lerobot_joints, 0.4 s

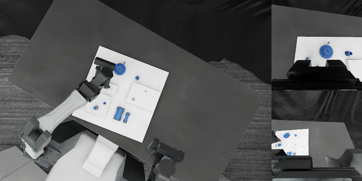R joints 1 73 73 -42 0 -1, 337 -246 227, 74 1 -67, 2 -100 1, 74. L joints -17 121 90 -27 -12 -21, 477 124 35, 56 5 -83, 12 -99 3, 11. Camera 442 -57 1194, 4 2 -100, 47 -88 0
{"right_j1.pos": 0.7, "right_j2.pos": 72.7, "right_j3.pos": 72.6, "right_j4.pos": -42.1, "right_j5.pos": 0.0, "right_j6.pos": -0.8, "right_grip.pos": 100, "left_j1.pos": -17.0, "left_j2.pos": 121.3, "left_j3.pos": 90.1, "left_j4.pos": -26.6, "left_j5.pos": -11.8, "left_j6.pos": -21.2, "left_grip.pos": 15}

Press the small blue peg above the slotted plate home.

{"right_j1.pos": 0.7, "right_j2.pos": 72.7, "right_j3.pos": 72.6, "right_j4.pos": -42.1, "right_j5.pos": 0.0, "right_j6.pos": -0.8, "right_grip.pos": 100, "left_j1.pos": -17.1, "left_j2.pos": 121.4, "left_j3.pos": 89.4, "left_j4.pos": -25.7, "left_j5.pos": -11.9, "left_j6.pos": -21.3, "left_grip.pos": 0}
